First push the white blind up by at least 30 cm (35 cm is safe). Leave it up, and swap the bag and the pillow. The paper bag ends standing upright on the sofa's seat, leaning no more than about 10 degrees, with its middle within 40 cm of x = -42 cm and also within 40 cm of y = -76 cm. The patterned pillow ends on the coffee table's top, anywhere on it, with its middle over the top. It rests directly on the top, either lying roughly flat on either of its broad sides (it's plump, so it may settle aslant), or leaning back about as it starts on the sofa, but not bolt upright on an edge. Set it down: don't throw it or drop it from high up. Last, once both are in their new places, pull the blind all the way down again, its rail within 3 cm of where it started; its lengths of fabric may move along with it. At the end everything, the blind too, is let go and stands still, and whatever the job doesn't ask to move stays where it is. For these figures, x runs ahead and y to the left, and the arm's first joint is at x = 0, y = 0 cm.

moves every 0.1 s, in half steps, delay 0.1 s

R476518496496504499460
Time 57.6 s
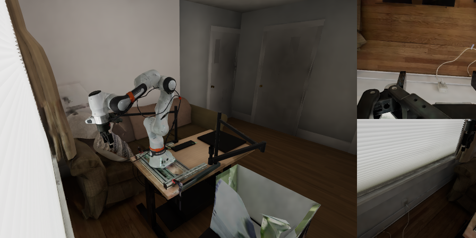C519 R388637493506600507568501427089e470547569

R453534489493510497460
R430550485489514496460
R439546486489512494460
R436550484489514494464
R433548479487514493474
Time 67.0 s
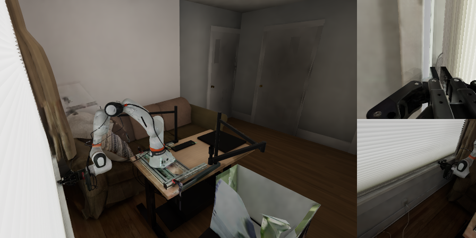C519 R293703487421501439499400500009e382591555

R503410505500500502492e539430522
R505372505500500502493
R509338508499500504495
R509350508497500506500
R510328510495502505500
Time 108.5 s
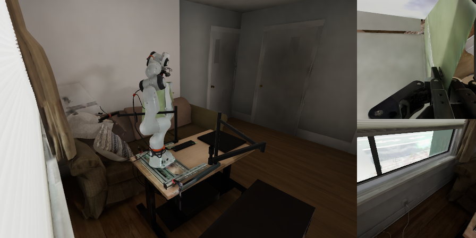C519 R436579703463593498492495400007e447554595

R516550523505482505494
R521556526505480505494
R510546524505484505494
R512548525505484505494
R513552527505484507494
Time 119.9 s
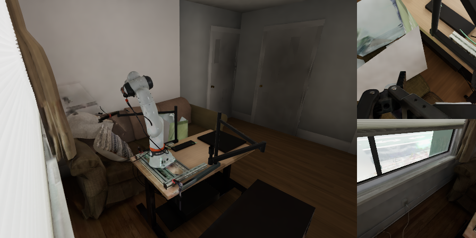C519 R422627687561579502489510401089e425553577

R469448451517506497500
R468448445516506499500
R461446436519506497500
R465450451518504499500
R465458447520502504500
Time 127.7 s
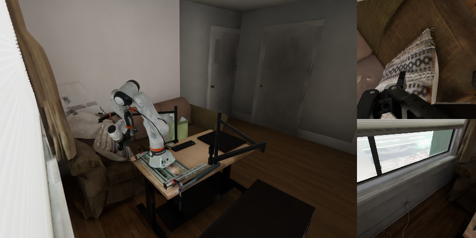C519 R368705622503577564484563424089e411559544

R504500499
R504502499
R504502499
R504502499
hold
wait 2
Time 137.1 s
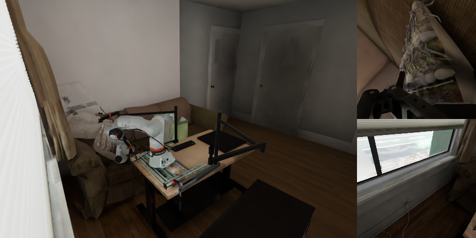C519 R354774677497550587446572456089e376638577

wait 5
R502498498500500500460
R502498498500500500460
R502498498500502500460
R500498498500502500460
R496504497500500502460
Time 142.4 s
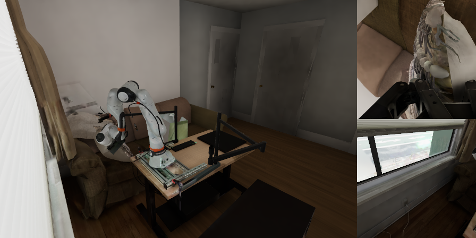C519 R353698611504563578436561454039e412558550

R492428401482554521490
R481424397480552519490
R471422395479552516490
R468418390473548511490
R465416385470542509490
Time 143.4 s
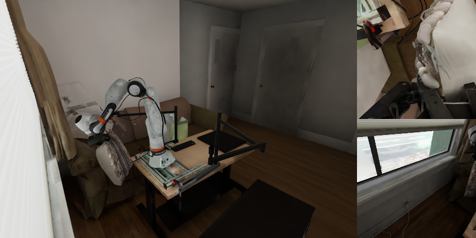C519 R349675572532585543412543480035e427550552

R471400385463524503490
R471396387465522503490
R468394388467522504490
R474414422477518502490
R478438455487512502490
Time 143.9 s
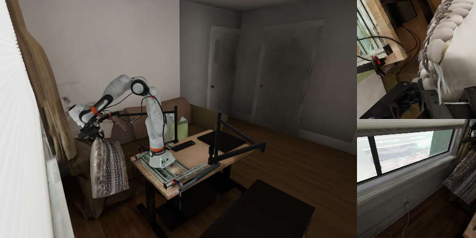C519 R347661551535591520410539482033e430549553

R481458484495508503490
R483472495498506502490
R485474495498506502490
R485474495498506502490
R483476495497506504490
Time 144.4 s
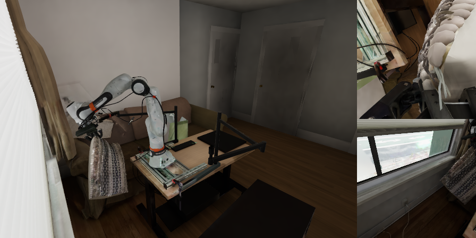C519 R346659550536592519410539482032e431549553

R487482495497506504490
R493490497
R498498498
R502502498
R504504499
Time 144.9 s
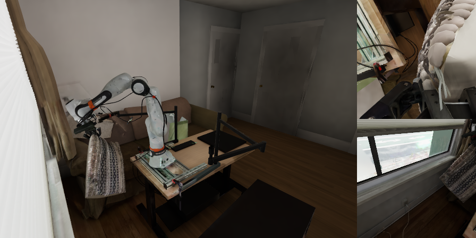C519 R344656550535592517409537483032e431549553

R502504498
hold
hold
hold
hold
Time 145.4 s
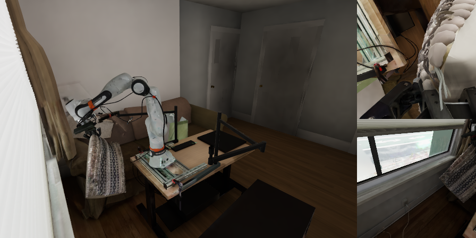C519 R344656549535592517409538484032e431549553

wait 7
R515498474496498499490
R532496451494496499490
R548492428490496498490
R547490436492496499490
R553486433490496498490
R560484432490498498490
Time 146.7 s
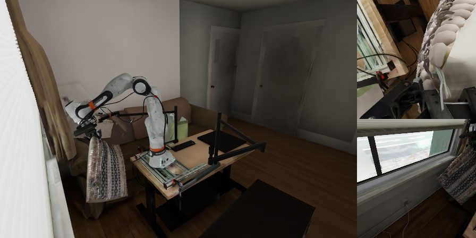C519 R349657541536592515410538481031e433548553

R565484425488498498490
R556486439490498498490
R559486438490498498490
R561486434490498498490
R567486427490498498490
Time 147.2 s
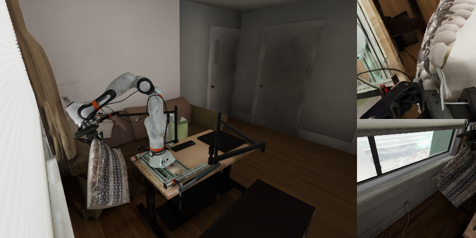C519 R358656528537592510411539477031e438547554

R556488439490498498490
R557488437490498498490
R559488434488498498490
R563488426488498498490
R552488439490498498490
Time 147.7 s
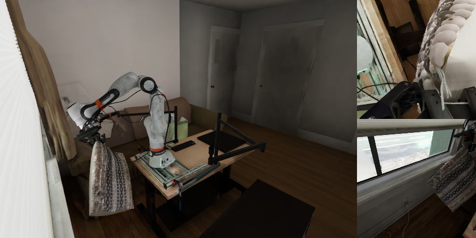C519 R366655517539592507412540474031e442546555

R555488437490498500490
R555488433488498500490
R561488426486498499490
R550488438488500500490
R553488437488500500490
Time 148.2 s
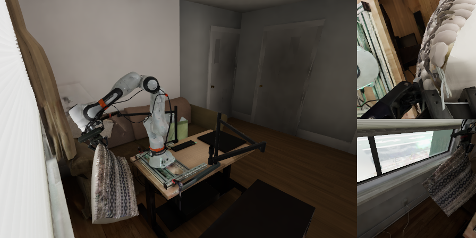C519 R377654503542591503414540469031e445546556

R553490433486500499490
R559490426484500497490
R550490438488500500490
R553488437488500498490
R553488433486500497490
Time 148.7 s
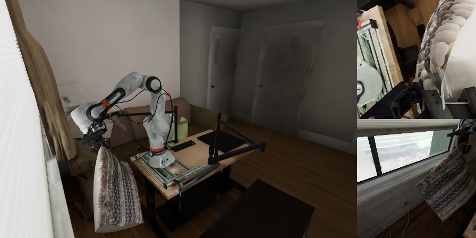C519 R386654492544590498415541465031e447545556

R561486424484500497490
R548488438486500499490
R553488437488500498490
R555488435486500497490
R561486426485500495490
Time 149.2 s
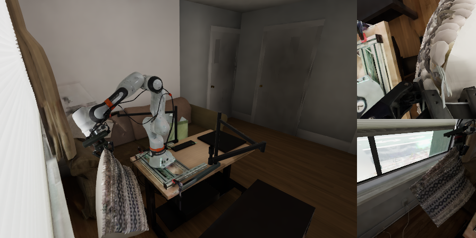C519 R395653480547588494417541461031e448545556

R550488438486500497490
R553486437486502497490
R555486435487502495490
R560486428485502495490
R550486440489502496490
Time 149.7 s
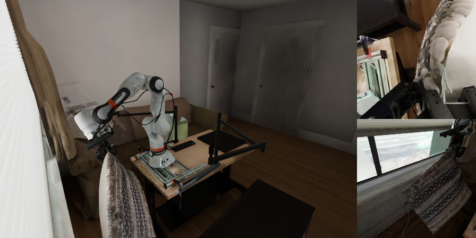C519 R404652470549587490419541458031e449545555

R553488437489500496490
R555488433487500493490
R561488424485500493490
R549490436487502493490
R549492434489502494490
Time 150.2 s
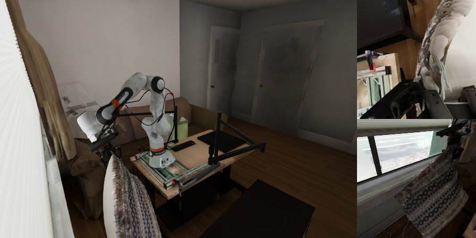C519 R415650459552584486422541453031e450545554

R552492432489500492490
R559490424487500491490
R547492434489500492490
R548490430489500492490
R551488426490500490490
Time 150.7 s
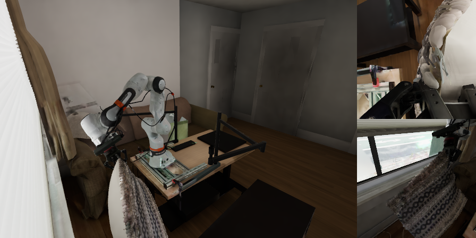C519 R426649449556581484424542450031e450546551

R558486417488500490490
R546486427490500490490
R550488428490498490490
R557486427490498488490
R564486422490496488490
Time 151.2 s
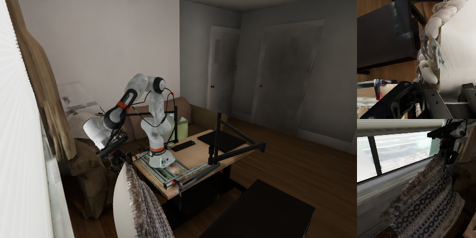C519 R437648440560578482428543446031e450546548

R552488432492498490490
R557490434490496488490
R561488434490496486490
R572488432491496484490
R558488440490496486490
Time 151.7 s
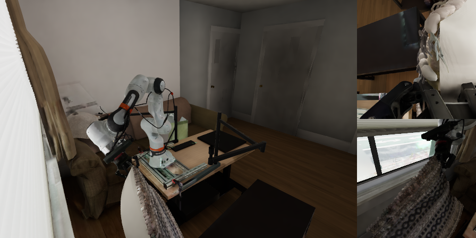C519 R449647431566573482433546442031e449547543

R564490443490494486490
R568490444491494484490
R578488442489492482490
R563490449491494484490
R568490454491492482490
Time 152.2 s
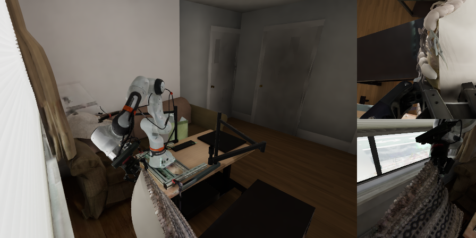C519 R465647424572567484440550438031e449548538

R573488457491492482490
R585486457492490478490
R570488464493492482490
R575488469494492480490
R581486473494492478490
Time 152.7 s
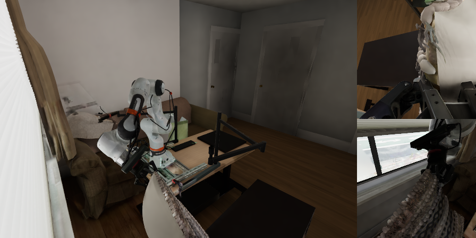C519 R477647421577562487446553434031e449549533

R590484474494490477490
R574484477496492479490
R578484484498492477490
R581484491498494477490e511510474
R591484495499492475490e515510474
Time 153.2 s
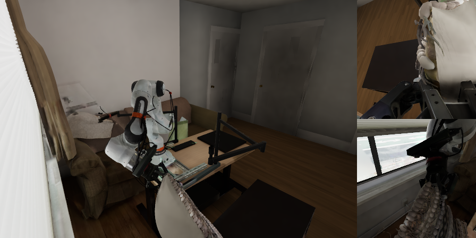C519 R493647420583555491455557431031e451551529

R576484496498494479490
R577484502500496480490
R576484506502500480490
R582484509504502480490
R565486510503502482490
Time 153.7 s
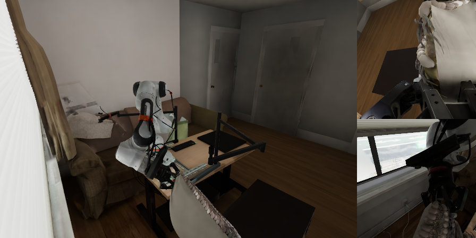C519 R507646421587549494461561431031e453551527

R572488506505506485490
R578490498507512487490
R589492492509516487490
R573492491508516489490
R576500496510518488490
